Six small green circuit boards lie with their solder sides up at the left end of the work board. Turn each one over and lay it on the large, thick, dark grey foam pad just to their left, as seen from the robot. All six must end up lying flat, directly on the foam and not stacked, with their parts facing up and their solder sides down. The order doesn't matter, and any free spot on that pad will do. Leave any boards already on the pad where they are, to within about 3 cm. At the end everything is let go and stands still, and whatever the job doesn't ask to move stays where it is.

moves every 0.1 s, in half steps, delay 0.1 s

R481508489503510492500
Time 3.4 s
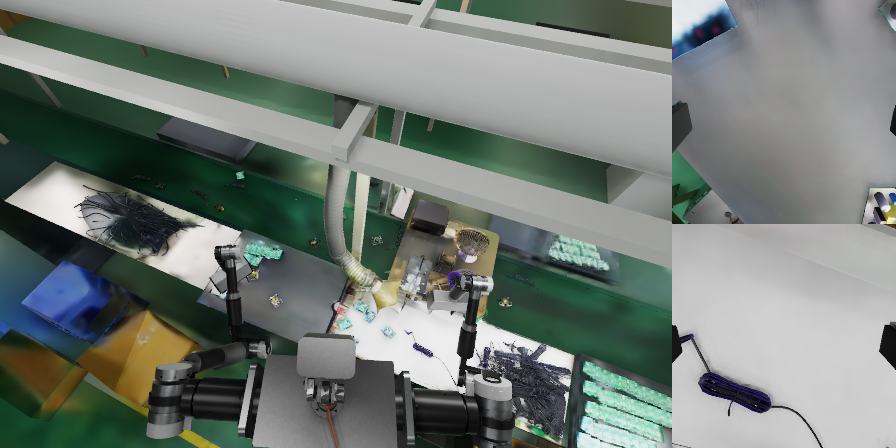C555 R603828366497600501600503493082e608815301 L394828395500600500577500564082e410809329

R460516476505520484500
R434522464509528479500
R423526457512536475500
R405530452520538475500
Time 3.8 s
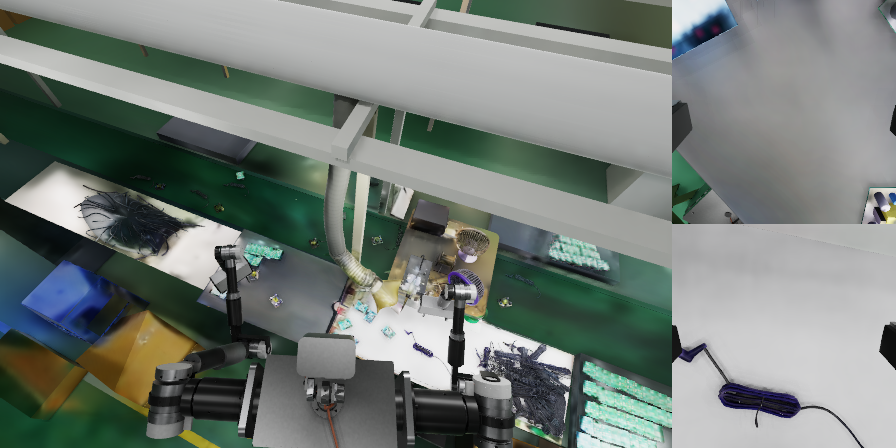C555 R594832361511599506596491473082e601819295 L394828395501600500577499564082e410809329

R395532452526538474500
R381532453533534476500
R375530458539532480500
R372526468541526485500e439504422
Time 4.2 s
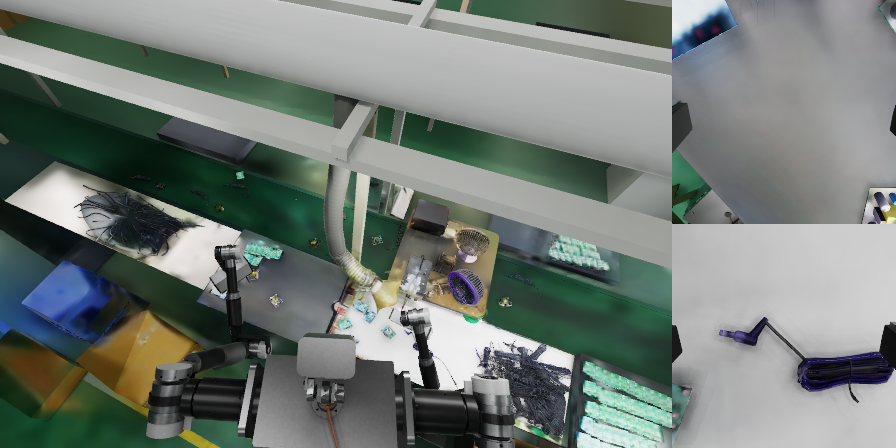C555 R574837353534592522580484443082e585823278 L394828395501600500577499564082e410809329

R374524476541520487500e446500437
R395522487536514492500
R411522492532510494500
R458522501518504495500
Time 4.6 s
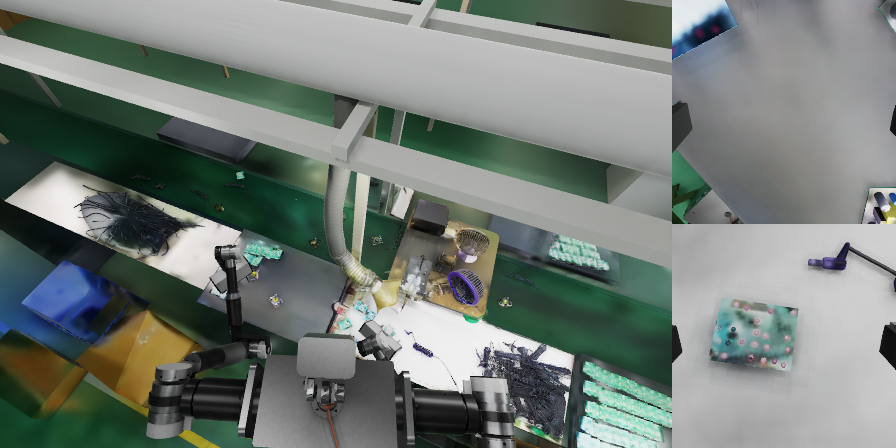C555 R551842350545579541569498428082e575824266 L394828395501600500577499564082e410809329

R492522504
R506512504
hold
hold
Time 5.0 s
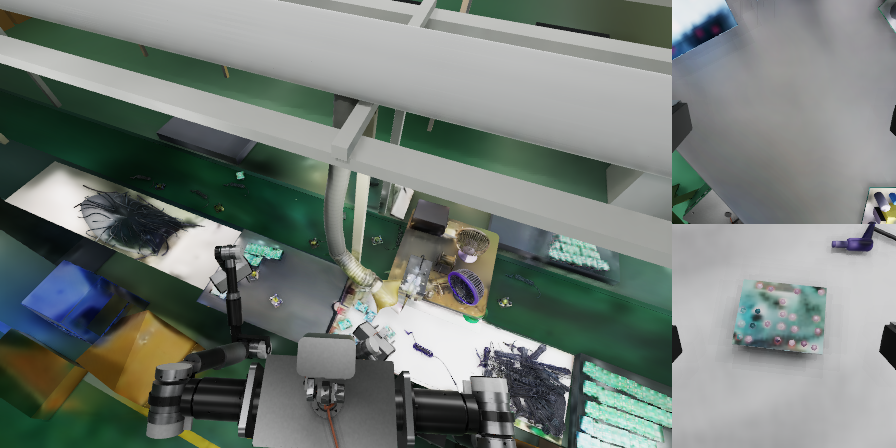C555 R548845351546577545569501427082e574824264 L394828395501600500577499564082e410809329

hold
hold
R506516508500508500491 L500500500500500500486
R517530517500518500491 L500500500500500500486
R521534519498516500500 L500500500500500500495
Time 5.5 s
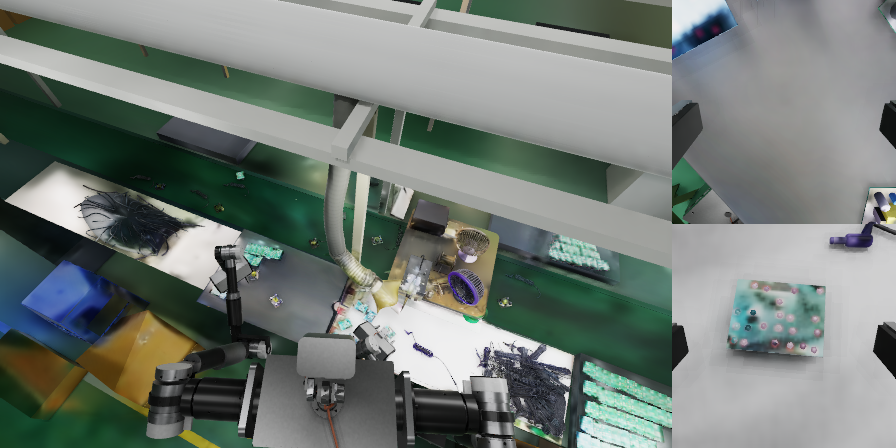C555 R549848351548576542566500424075e574823264 L394828395501600500577499564071e410809329

R519532519498512500500 Le476504500
R515524513500506500500 L510500499501506492500e474506498
R511516509 L518498497503514486500
R506510506 L532496494505520478500
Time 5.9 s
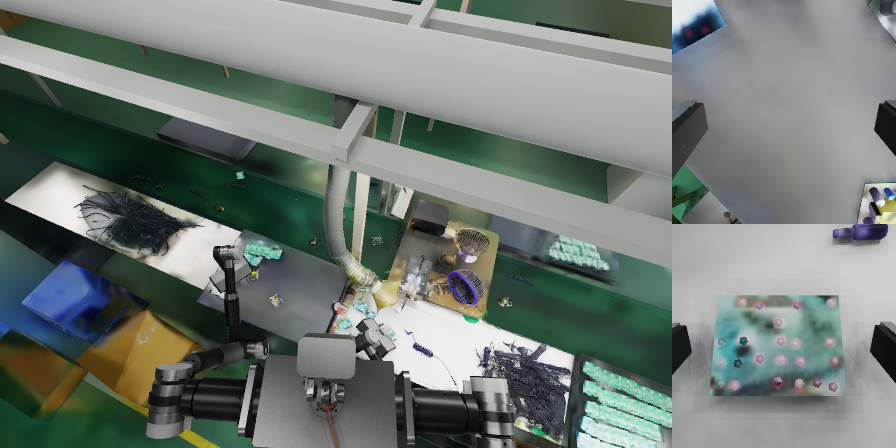C555 R552854355551577538560500420074e573823266 L396828395504600501579496561069e408810328

R504506502e513502509 L540496494506526472500
R502502500500500500468e513502509 L548494491510530465500
R504500502500500500468 L553492489514534461500e489510485
R494488496500500500489 L559490486515536459500e487512479
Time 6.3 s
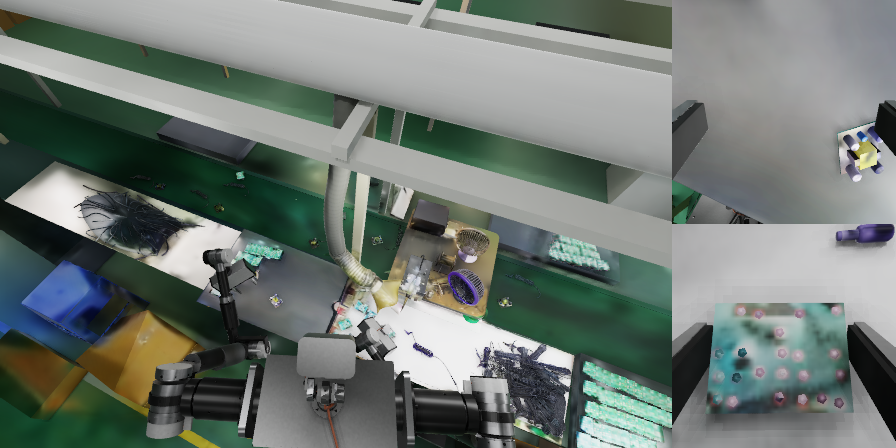C555 R553855356551577538560501420052e575824267 L405826394528596504587473542069e409810327

R487476491500500500491 L559490482517538457500
R468466494505498512491 L565488480521538455500
R450458497507498524491 L569488476525538454500
R432454500510496537490 L570484470529536454500e501520456
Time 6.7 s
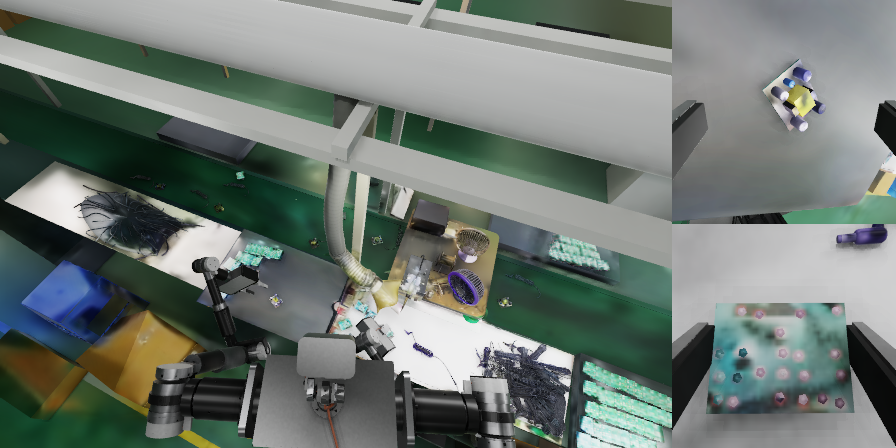C555 R549849355547579540560505420051e573823267 L419824390558581505581441510069e410812322

R420452503513496545490 L572482467531536454500e495522450
R410452510511496551490e485496491 L572484463533534456500
R401452518510494558490e488496497 L574484461535530456500
R397450524512494559490 L576482459535528458500e504520436
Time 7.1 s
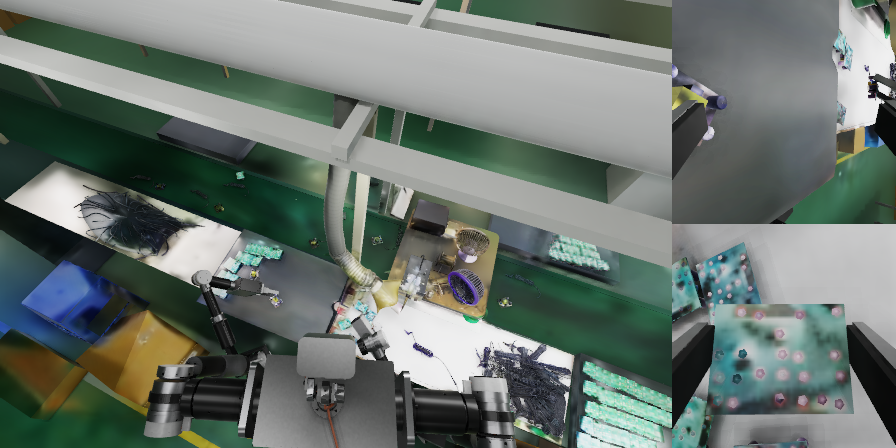C555 R531840356515586548556533424052e569822264 L435820384583555504554421472069e412816312

R395450527512494561490 L576480459535526458500e492522434
R397450522510494562490 L571482455536524460500
R401450520510494562490e511500481 L571482455536520462500
R407450518512494559490e527504476 L570480460532518464500e495512444
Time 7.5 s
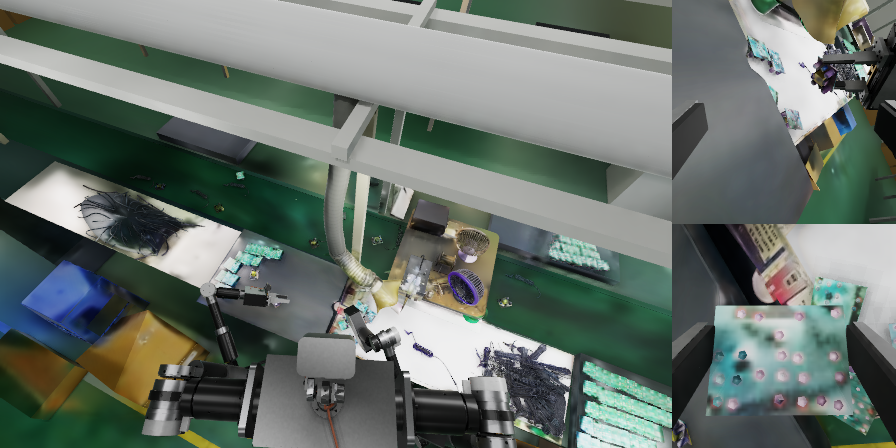C555 R507828362472579555537562431052e567822260 L450816376596527500522422442069e414819300

R417452515514494557490 L568482460530516468500e481514449
R426456509511492553490 L560488458526514474500
R434460506511492549490 L558486464522512475500
R446466505510494537490 L552486473517510479500e484508473
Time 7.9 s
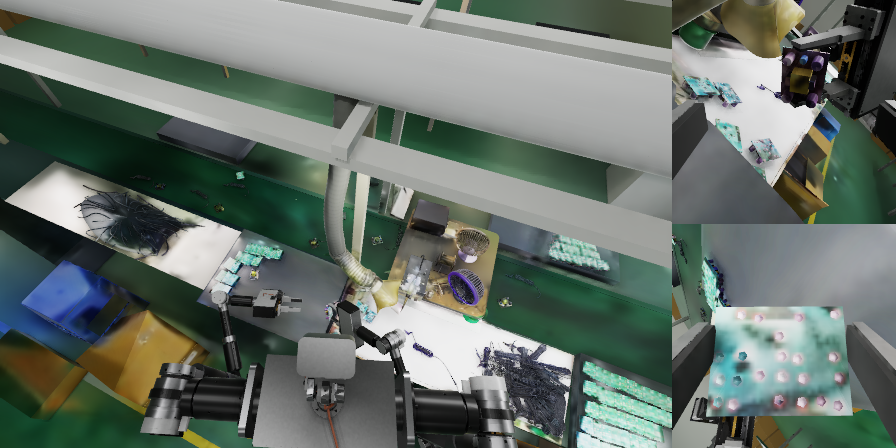C555 R489815365440553560509579440051e572822255 L464813369600506494499435424069e415821291

R458476501506496530490 L547488477513508483500e466510474
R474484500503498516490 L535496480506506494500
R488496499 L527498488
R494498500 L514496493e475506492
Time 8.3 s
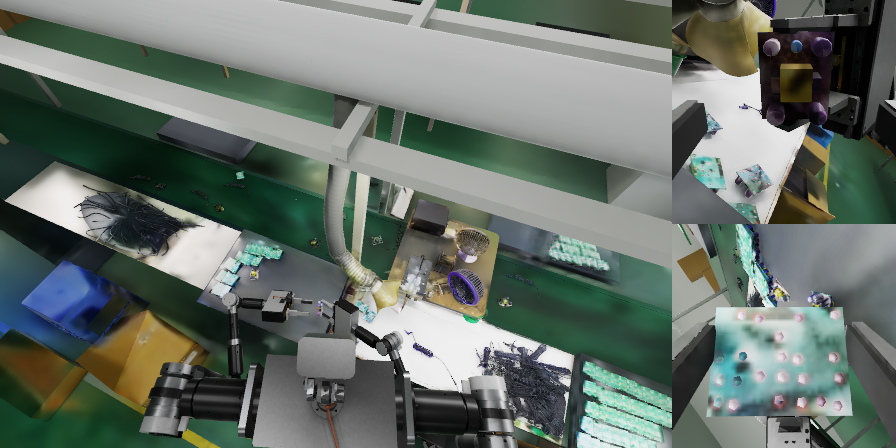C555 R482811367431539561496582443051e575822253 L473811366599497490490443419069e414821287

Re490498495 L504496494e468506494
Re492498493 L500500492
L500496494
L500496494
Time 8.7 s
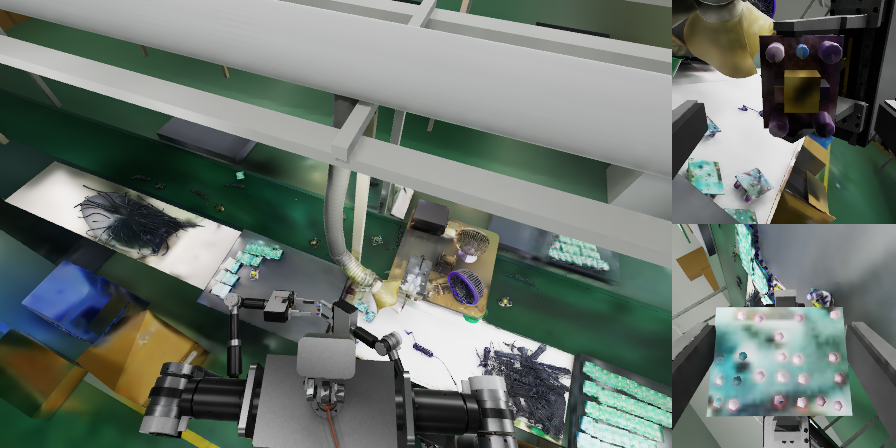C555 R481810366431539561496582443051e574822252 L474811366599497490490443418069e411822286

L500496496
hold
hold
hold
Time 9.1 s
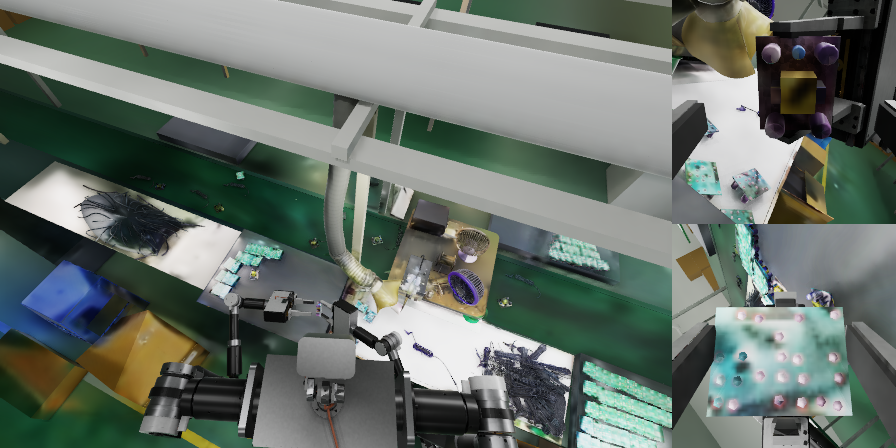C555 R481810366431539561496582443051e574822252 L474811366599497490490442419069e411822286

L516496497502500500492
L532492496502498500492
L536492494e477506485
L534494494e459508487
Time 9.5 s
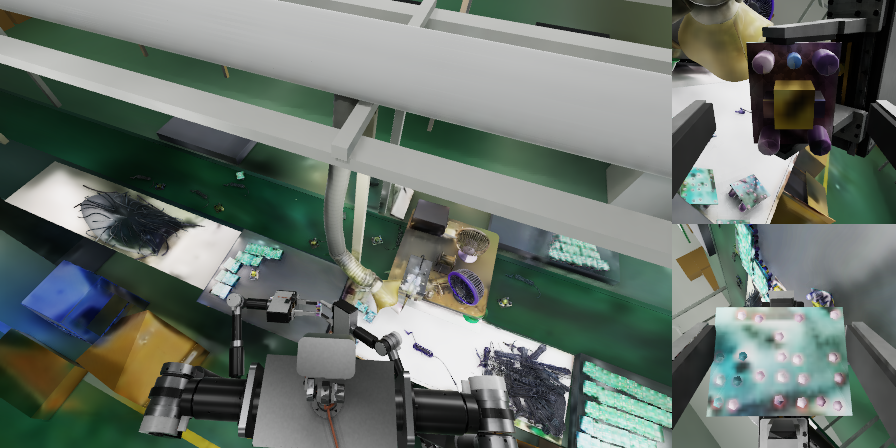C555 R481810366431539561497582443051e574822252 L478809365599497490490443418062e412822285

L522502493
L518500495
L510498497e462506496
L506498500e448506499
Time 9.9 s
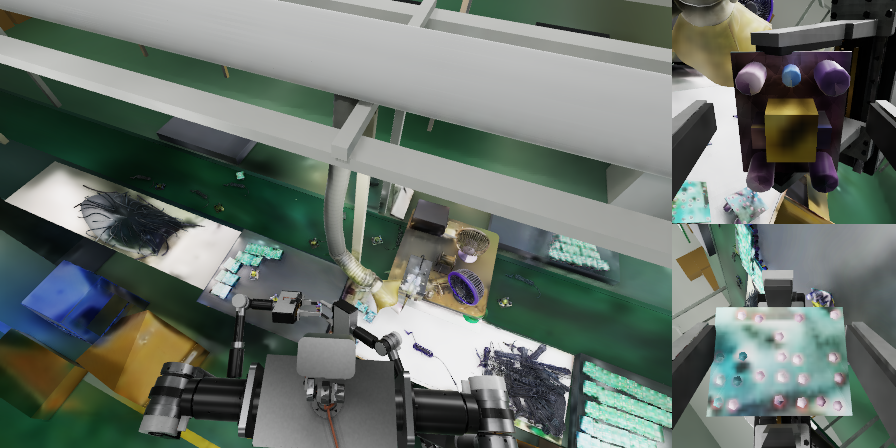C555 R481810366431539561497582443051e574822252 L483809364599497490490443418062e408823284

L502504496500500500470
L502502498500500500470
L500502498500500500489
L500500500500500500491
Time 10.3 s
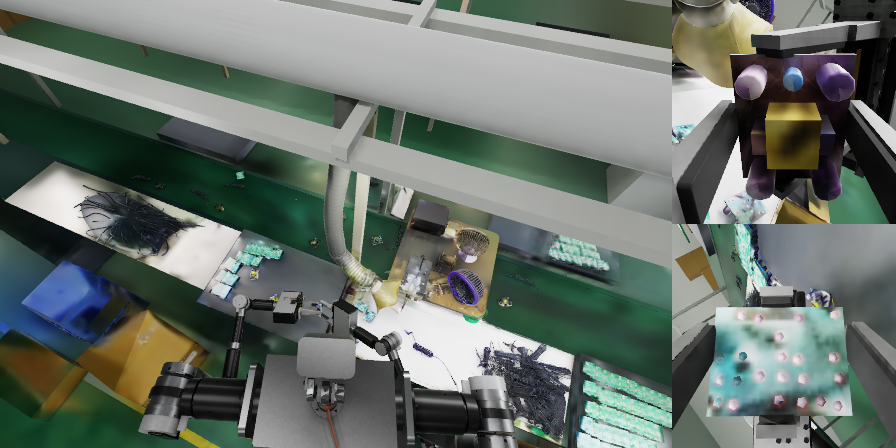C555 R481810366431539561497582443051e574822252 L483809364600497491491443418041e402824283

L500500500500500500491
L500500500500500500491
R502500500500500500522
R504500500500500500522
R512498495500500500508 L486500501e460502504
R519494491 L472500504e448502505
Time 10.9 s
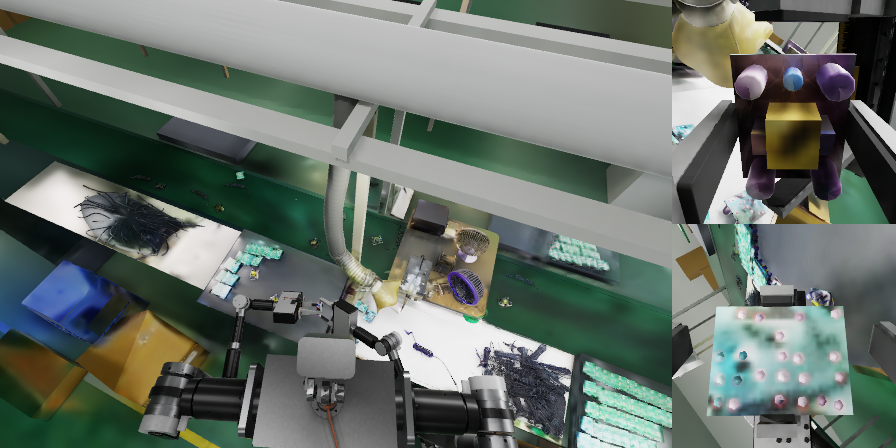C555 R482810366430539560497582443073e574822252 L483809364599496491490443418041e401824284

R525502486496498492500 L466514508495502518490
R531514482493494482500e492500504 L469518516492504535490
R533518482488492475510e485500521 L471522520491504547490
R535524480486490471510 L471526524488502557490
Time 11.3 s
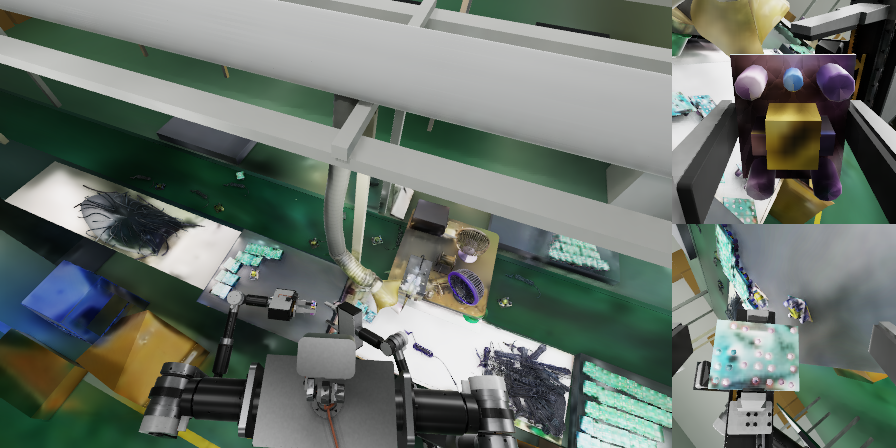C555 R488814362433549556507579439076e575822253 L477812367599513489499438422041e391823290

R537526482484488467500 L472526526486500561490
R539532480482486461500 L472526528484496561490
R537530482481484459500 L474526526484492559490
R537536480479484457500 L475526524484488561490
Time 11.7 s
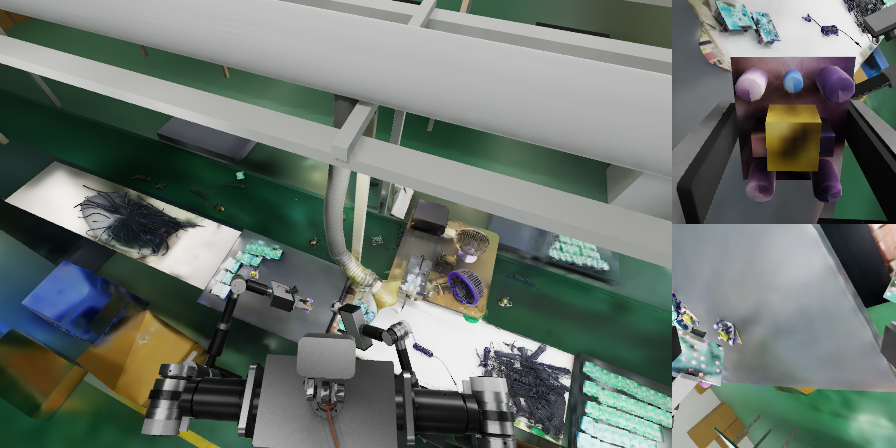C555 R496821357445573541533564430082e572823266 L470819371583553486530434431041e383819307

R537538478477484457500 L475524518486484561490e517474579
R535538478477482457500 L475522516490480561490e528474570
R533538480479482457500 L477518509496476558490
R533538480479484459500e501484582 L476516503500476558490
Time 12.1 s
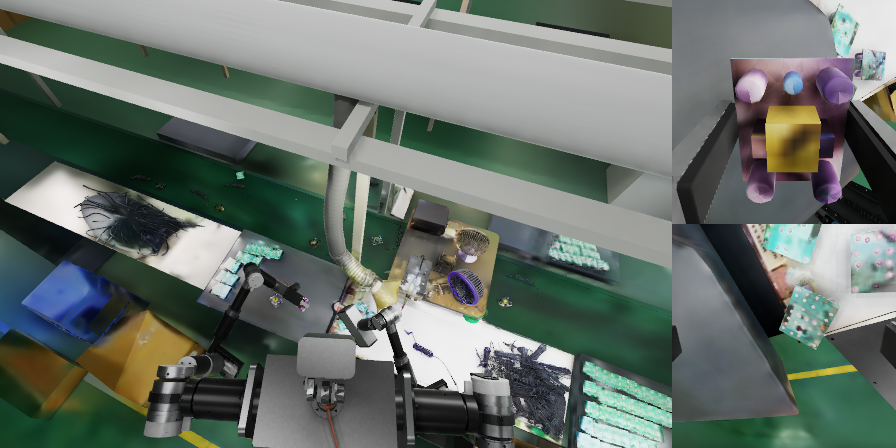C555 R505830351468593521558536427082e569821284 L464825375552584489567451445041e386814323

R529538482480486463500e504484570 L478518499504478558490
R529536486482488465500 L482516499507480556490
R523534489486490473500 L486516497507484548490
R515532491489492481500 L488516497507486542490e545490517
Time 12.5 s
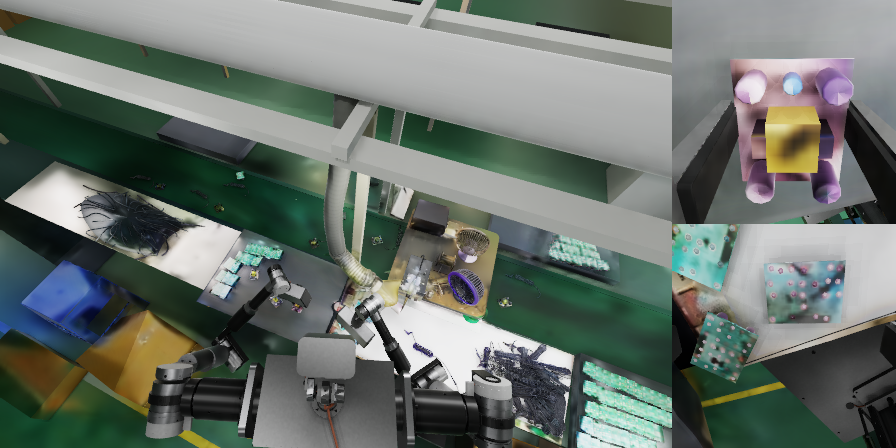C555 R511838347493600504571508430082e568818296 L458829375514599497590486458041e393809333

R510530493493496490500 L494518496505492522490e526500500
R502526498e516502503 L504518498
R500516500e514502505 L500512500
R502504500
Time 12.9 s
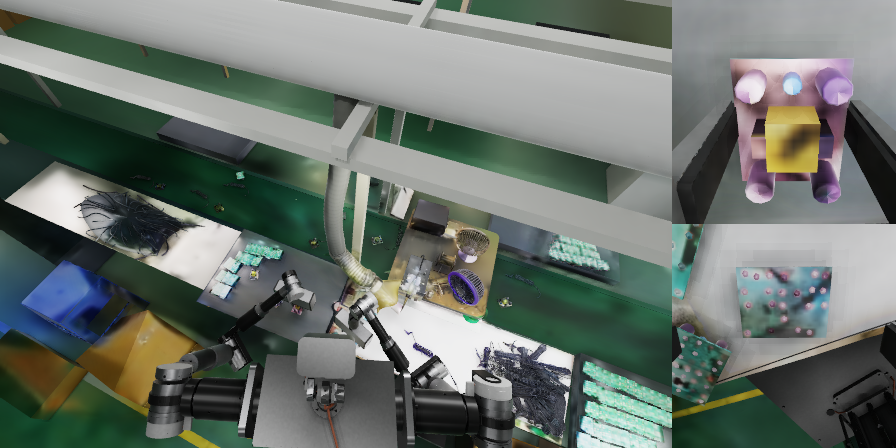C555 R512844346498600500574501432082e569818298 L457832374501600500593499462041e397808334

hold
hold
hold
R502520502500500500490 L500516500
R504538502500498500490 L500530500
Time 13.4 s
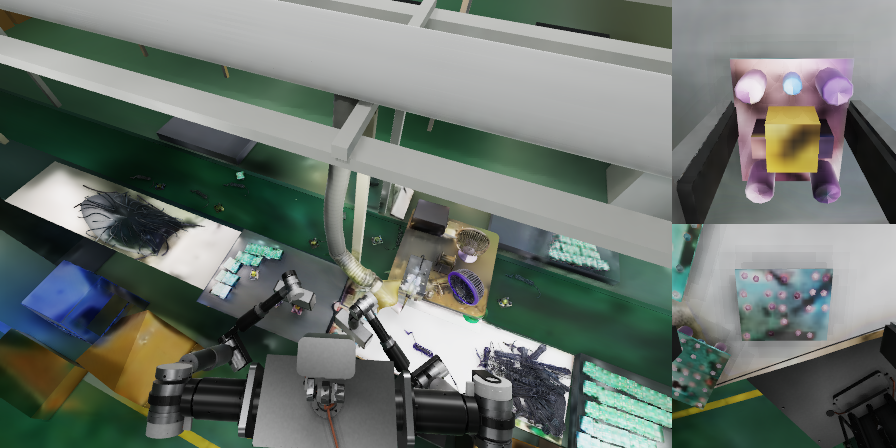C555 R512845346498600501574502432079e570818298 L457833375501600500593499463041e397809334

R506544498 L498534498
R504542498 L498532498
R504532498 L500526498
R502522498 L500518498
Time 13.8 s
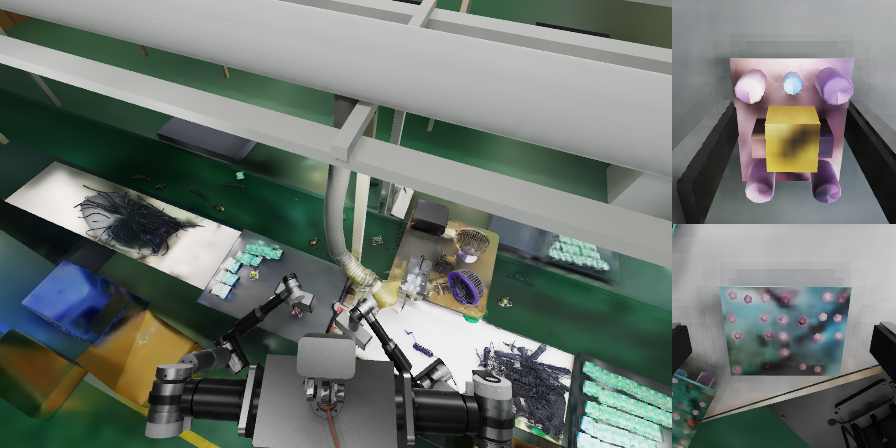C555 R512853346498600501574502433073e573819295 L457840375501600500593499463041e395810331

R500512500 L500510500
R502508500 L498506500e509506491
R502504500500500500468 L500502500500500500520e509506491
R500500500500500500468e506498508 L502502498498500500520
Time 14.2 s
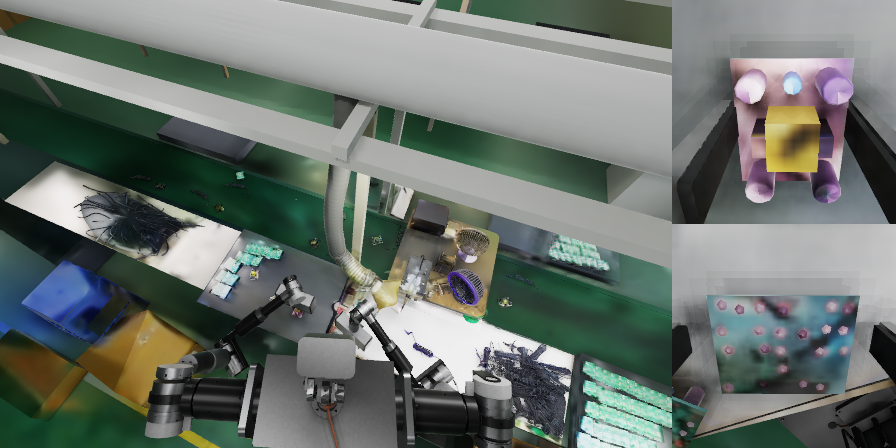C555 R512855346499600501574502433063e574820294 L457842375500600500593500462047e394811330

R500500500500500500489e507498510 L500500500498500500507
R502500500500500498491
R500500500500500500491
R498500500500500500491
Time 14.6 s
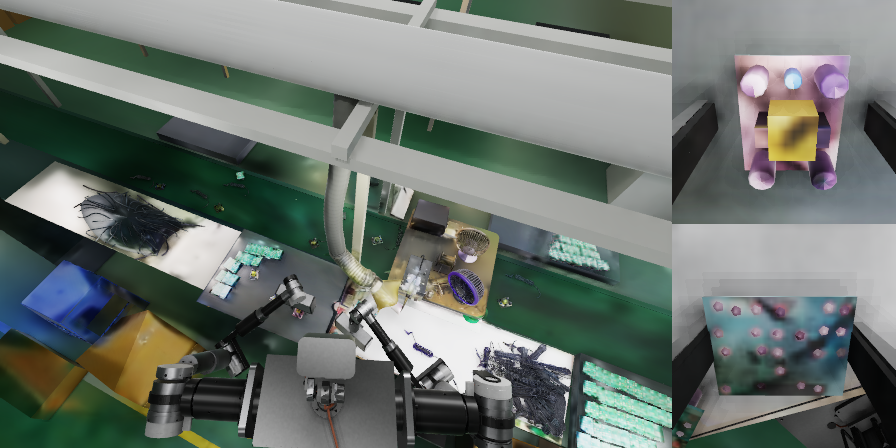C555 R512855346499600501574501433051e574819295 L457842374500600500593500462060e395811330

R500486500 L500484500
R500472500 L500468500
R490462505507498516490 L506460504501514482500
R481456509516494529490 L510458505500526464500
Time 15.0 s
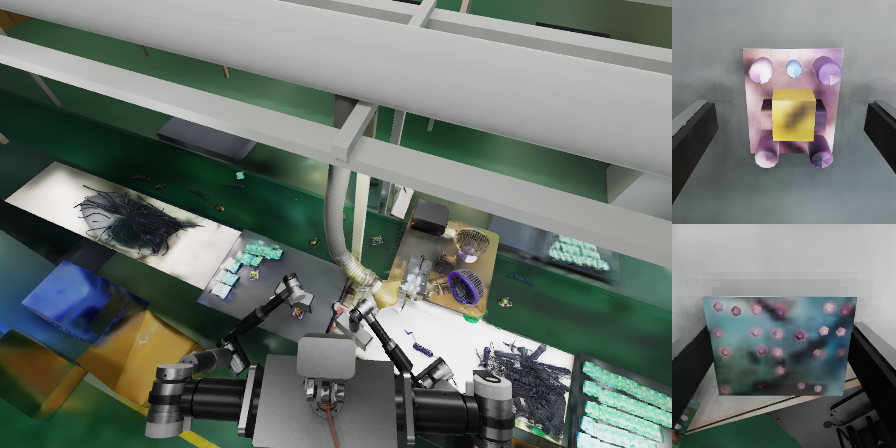C555 R512852346497600501575503434051e575820295 L458838374503600499591497460060e395811330

R481456511520492539490 L510462507499536452508
R473454514525490547490 L514466505500544444508
R471454514527488548490 L512470501506546443500
R469456514527486548490 L514472499510548441500e457516455
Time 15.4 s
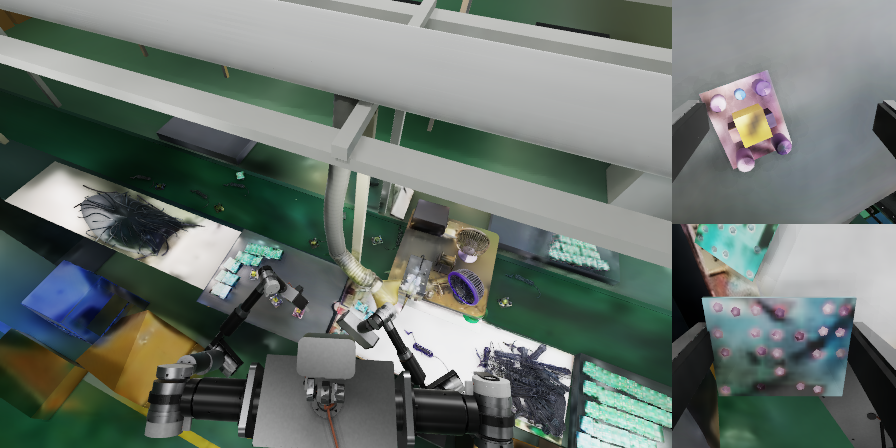C555 R506841350466592517573537442051e583822286 L462830375539592493568467435068e385812326

R467456514529486548490 L515474491514546439500e464520444
R465456514529488548490 L515472487516540439500
R463458512529488548490e541502417 L515474481522538438500
R465460512529488546490e533498424 L517476479524536436500
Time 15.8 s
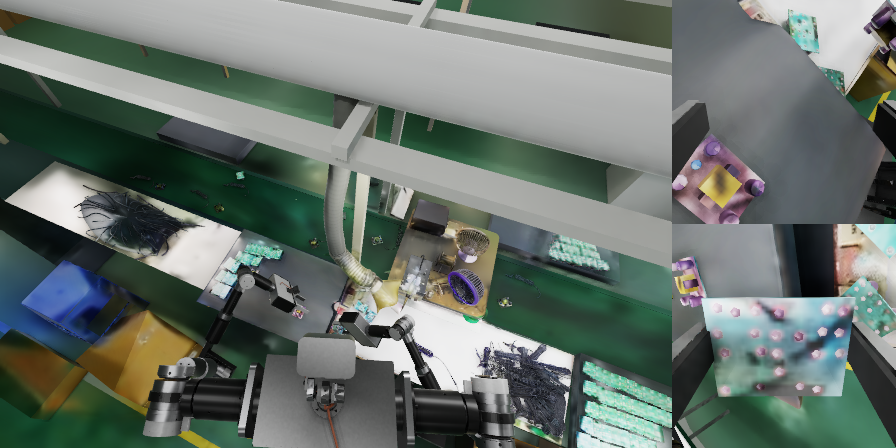C555 R497830354432567531557574463051e595824271 L466823372572567484521456413068e377816316

R465462512527490546490 L516476475526532434500
R465462512527492548490 L516476475528528434500
R467466510525494547490 L518478473524526434500
R468470506521496543490 L520478473522524435500
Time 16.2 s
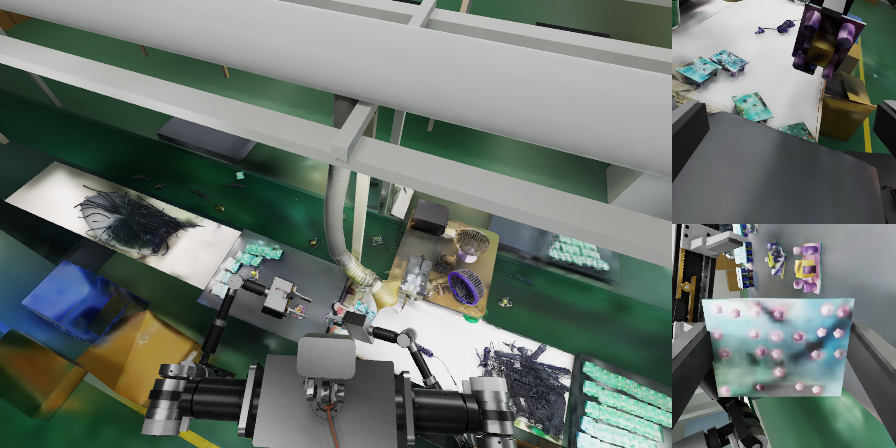C555 R489819358412530537527595487052e601823259 L470817367591530473480476405068e378819306

R472474506518498535490 L521482477518518443500e555510487
R476478505514498529490 L521486481513512451500e556508495
R482484503505498516490 L525488486506506474500
R490492501e482502497 L525496490
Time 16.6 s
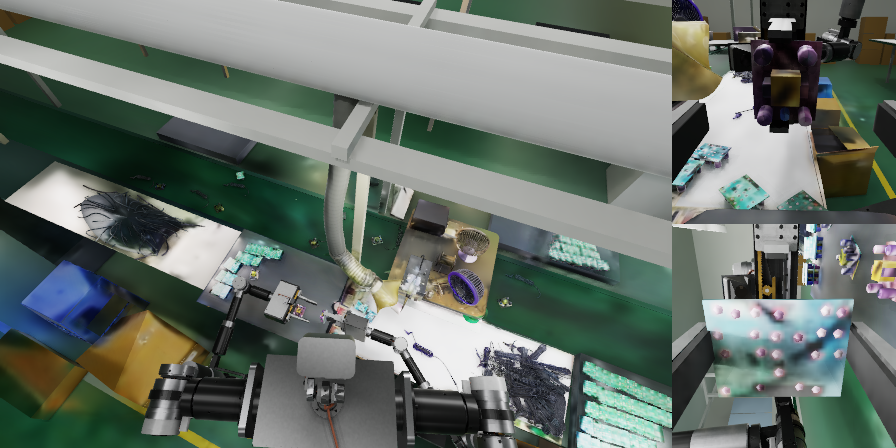C555 R485814359407504537504600500051e599823255 L475814362593498463463499407068e386821303

R496494500e488500497 L514498493
R498496500
hold
hold
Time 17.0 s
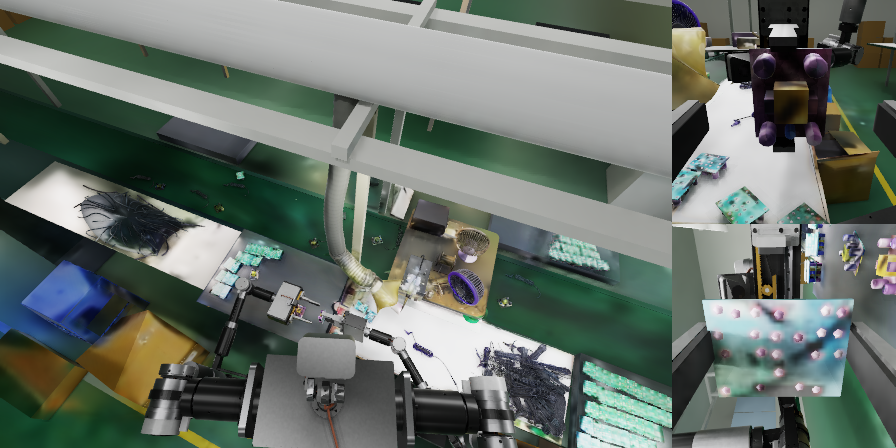C555 R483814359407504537503600499051e597823255 L477813361593497463463500407068e389821302

L516502495500498498492
L529502490498498494492
L533500486
L531500486500498496500
L523500489
